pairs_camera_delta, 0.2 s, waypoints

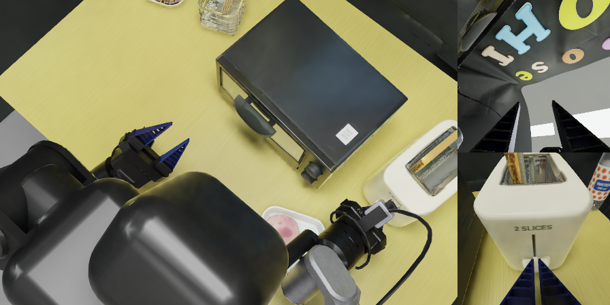R 338 125 1096, 68 -39 62, 63 75 -21, 8. L -101 -37 972, 77 -55 -32, -63 -64 -43, 48. Camera 1178, 0 -27 -96

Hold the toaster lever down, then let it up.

R: position x=-2 y=+3 z=+3 rotation rx=-0.5 ry=-0.5 rz=+0.3 grip=+1 | L: position x=+0 y=+0 z=+0 rotation rx=+0.1 ry=+0.1 rz=+0.0 grip=+1
